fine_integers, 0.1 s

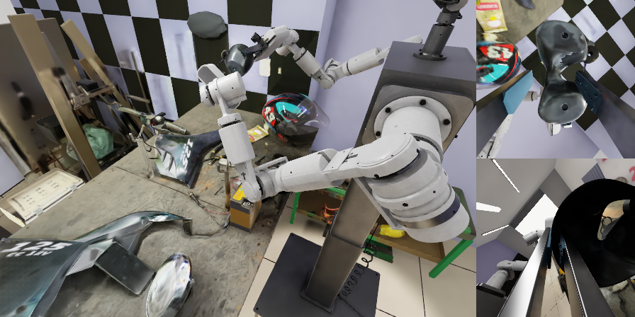R 538 -62 467, 21 98 -4, 68 -17 -71, 7. L 572 5 377, 38 -90 -22, 73 14 67, 60. Camera 87 747 696, 41 -67 -62, -86 -51 0
53776,-6243,46717,-15952,-4693,-7653,738,57217,454,37742,14794,10289,-2999,5961

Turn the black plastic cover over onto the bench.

53777,-6235,46697,-15956,-4694,-7652,0,58603,-2344,36937,14743,10364,-2947,5994
